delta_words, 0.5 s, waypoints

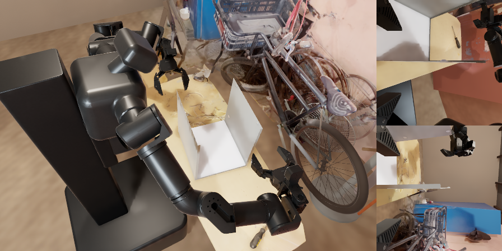R 309 880 602, -29 10 95, 96 -1 30, 108. L -62 855 883, 23 64 -73, -95 1 -30, 108. Camera 1114, 0 77 64, 100 0 0

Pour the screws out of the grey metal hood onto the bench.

done
